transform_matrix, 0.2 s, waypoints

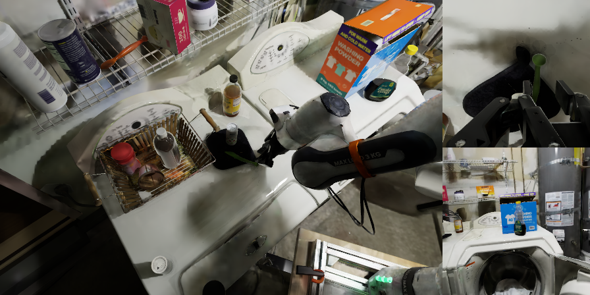R 502 -254 69, 37 -2 -93, 2 100 -2, 29. Camera 508 154 782, 16 -48 -86, -95 -31 0
matrix: -0.930 0.015 0.367 0.502 0.008 1.000 -0.022 -0.254 -0.367 -0.017 -0.930 0.069; gripper: 0.029

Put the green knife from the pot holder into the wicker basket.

matrix: -0.928 0.008 0.373 0.517 0.007 1.000 -0.002 -0.253 -0.373 0.000 -0.928 0.036; gripper: 0.024
